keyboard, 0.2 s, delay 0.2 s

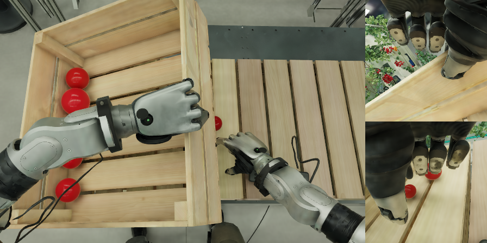R 117 649 112, -31 94 -17, 40 -3 -92, 56, tips -12 -70 137, -13 -145 138, 3 -89 86, 15 -87 85, 32 -94 83. L 26 433 155, 39 82 42, 90 -44 1, 7, tips 2 89 130, 0 111 132, 9 87 86, 22 90 85, 38 96 78. Camera 986, 3 95 30, 100 -3 0

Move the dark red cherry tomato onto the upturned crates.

R> a6 r1 w2 q1 x2 L> x7
